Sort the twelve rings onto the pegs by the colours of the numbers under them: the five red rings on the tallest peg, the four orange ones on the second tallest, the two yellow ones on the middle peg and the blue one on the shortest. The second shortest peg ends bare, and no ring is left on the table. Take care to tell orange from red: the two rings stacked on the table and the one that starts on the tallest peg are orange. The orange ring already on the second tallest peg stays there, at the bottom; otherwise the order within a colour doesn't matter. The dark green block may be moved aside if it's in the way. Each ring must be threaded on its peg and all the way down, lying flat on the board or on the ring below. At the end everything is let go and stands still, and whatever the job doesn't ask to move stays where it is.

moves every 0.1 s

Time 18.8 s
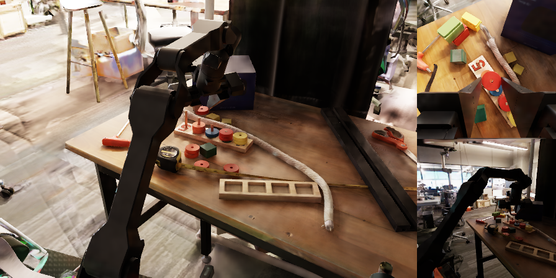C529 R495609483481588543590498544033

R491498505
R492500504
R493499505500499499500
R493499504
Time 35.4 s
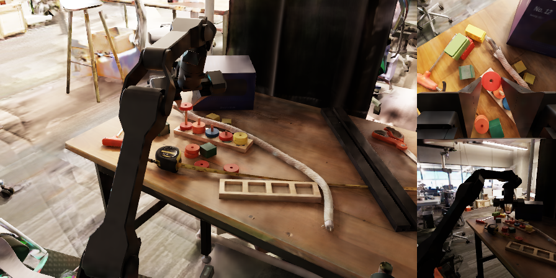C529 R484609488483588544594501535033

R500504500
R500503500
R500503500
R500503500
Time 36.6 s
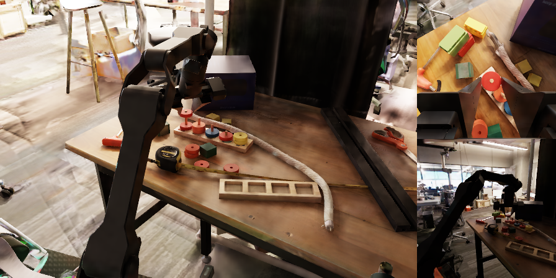C529 R484614488482588543592500538033

R500504500500497500500
R500504500500496500500
R500504500
R499503500500497500500
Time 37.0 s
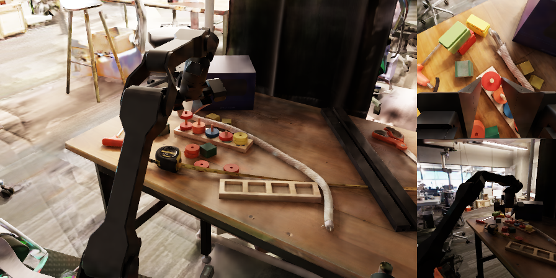C529 R484616488480588543591500542033

R499503501500496500500
R500504501500496500500
R500503500500497500500
R499503500500497500500
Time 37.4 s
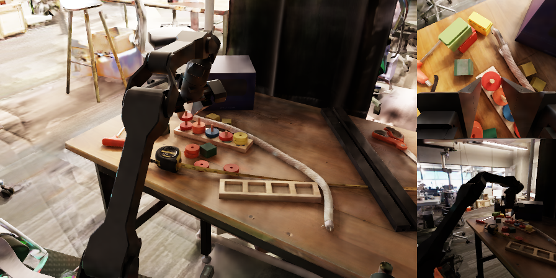C529 R484617488478588542589500546033

R499504500500497500500
R499505500500496500500
R499504500500497500500
R500504501500497501500
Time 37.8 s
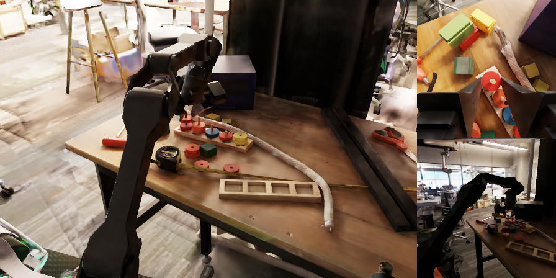C529 R484618488476588541587500550033

R500503501500497500500
R500505500500496500500
R499503500500497500500
R499504500500497500500
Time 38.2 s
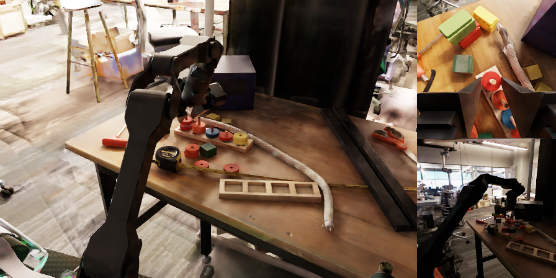C529 R484620488474588539584500554033

R499504500500496500500
R500505500500496500500
R500504500
hold
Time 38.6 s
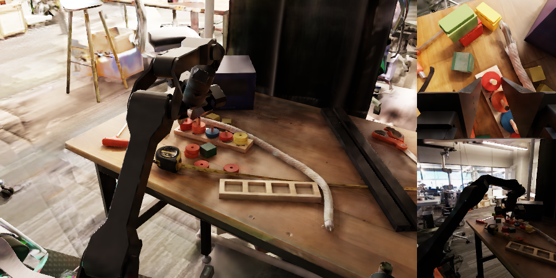C529 R484621488473588539582500557033

hold
hold
hold
R499499500500500500514
R500499501500500500511
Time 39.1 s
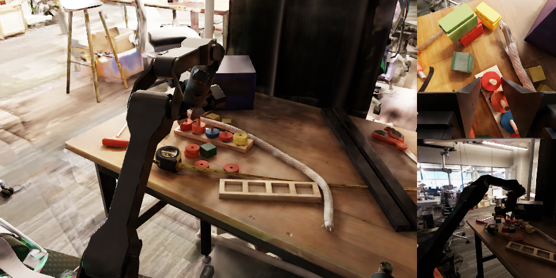C529 R484621488473588539582500557042

R500501500500500501507
hold
R499501500499500500505
hold
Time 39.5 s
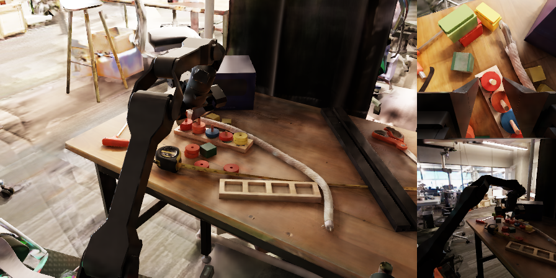C529 R484621488472588538582501557043

hold
hold
R501494500500504500500
R501487499500508500500
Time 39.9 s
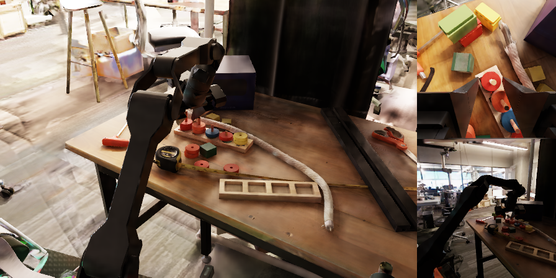C529 R484620488474588539584501555043

R504485497500506500500
R509488495
R508494496
R509497496
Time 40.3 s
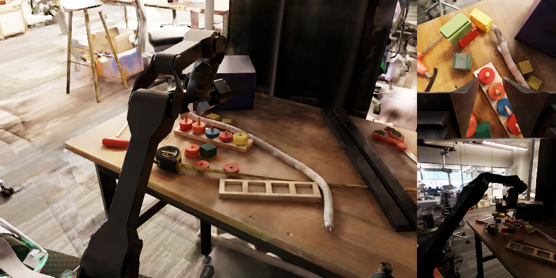C529 R487616487476588540586501551043

R511498495
R508497496
R509498495
R509498494
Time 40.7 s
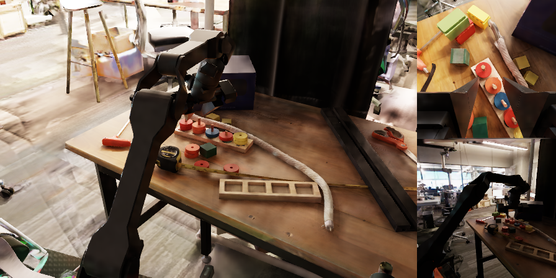C529 R491616485475588540586501551043

R509499495501501500500
R509500495
R508500496
R508499496
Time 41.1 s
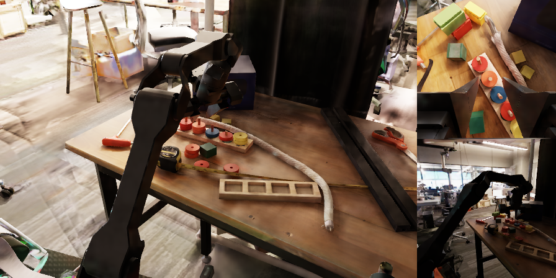C529 R495616483476588541586501550043

R507499496
R506499496
R505499497
R505499497
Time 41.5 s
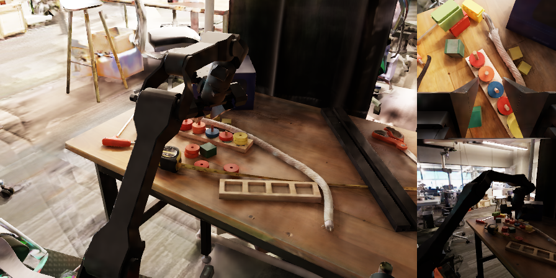C529 R497616481476588541586501550043

R505499498
R504499498
R503499498
R502499498
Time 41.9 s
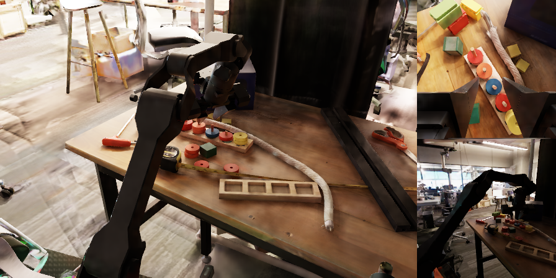C529 R499616481476588541586501550043

R503500499
R503500498
R503499498
R504499498
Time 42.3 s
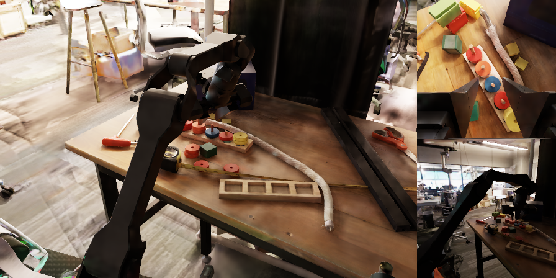C529 R500616480476588541586501550043

R504499498
R503499498
R503500498499501500500
R503500498
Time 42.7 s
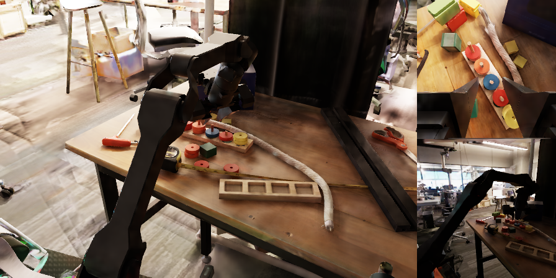C529 R502616479476588541587501550043

R503499499
hold
hold
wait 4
R500503500
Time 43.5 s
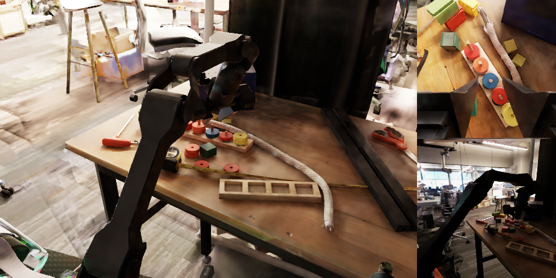C529 R502616479476588541587501550043

R501506500
R500507499
R500505499
R500505499
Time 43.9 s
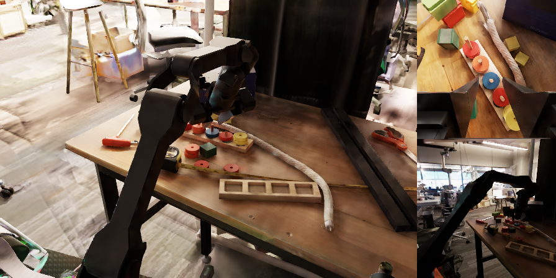C529 R502619479476588540587501550043

R500504500
R501504500
R500504500
R500504500
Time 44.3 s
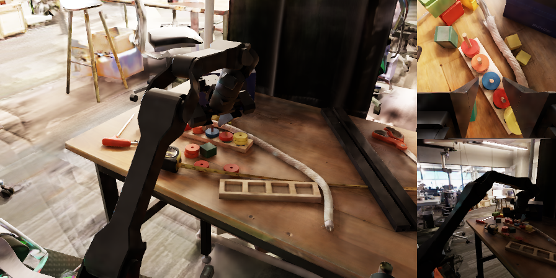C529 R502621479476588540587501550043

R500504500
R500503500
R500503500
R500503500
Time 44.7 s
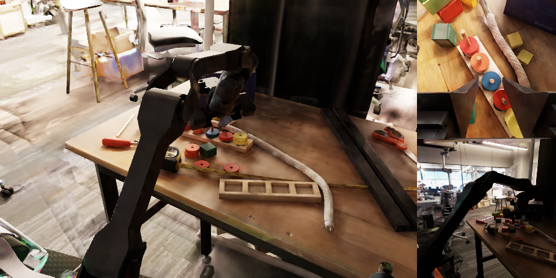C529 R502622478476588540587501550043

R500505500
R500505500
R500504500
hold
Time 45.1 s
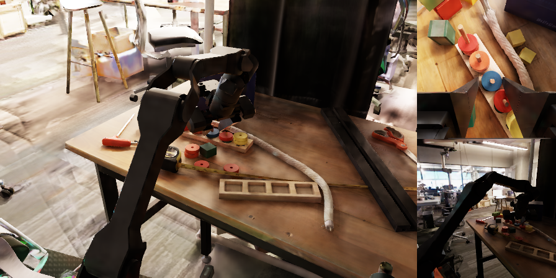C529 R502624478476588540587501550043

hold
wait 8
R500501500500500500483
R500500501500500500483
R500500500500500500493
